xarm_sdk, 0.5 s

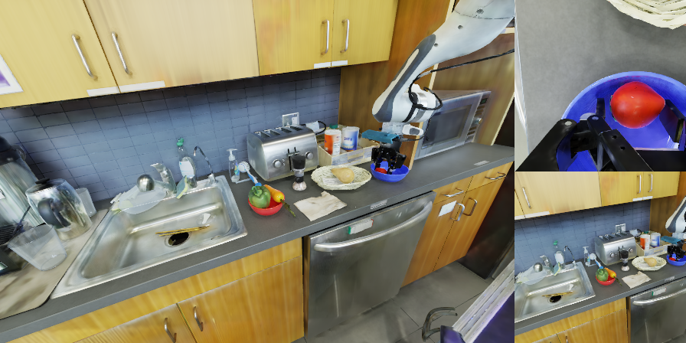R 496 -227 31, -2 16 -99, 98 -20 -5, 56. Camera 77 559 451, 82 -38 -43, -46 -88 -12
arm.set_servo_cartesian([495.5, -227.1, 31.5, -177.0, -8.7, 77.7])
arm.set_gripper_position(552)

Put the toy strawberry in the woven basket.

arm.set_servo_cartesian([495.8, -227.2, 31.1, -178.1, -8.2, 77.9])
arm.set_gripper_position(562)
